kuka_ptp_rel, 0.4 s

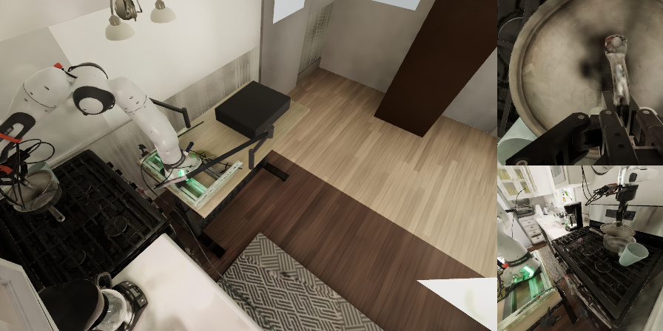R joints -19 16 -12 -102 5 118 40, 548 -317 231, 1 1 -100, 96 28 1, 13. Camera 381 838 1116, -48 -38 -79, -63 78 0

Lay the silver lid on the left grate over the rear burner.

PTP_REL {A1 0.02, A2 0.00, A3 -0.08, A4 0.05, A5 -0.01, A6 -0.04, A7 -0.05}
GRIP(0.1)
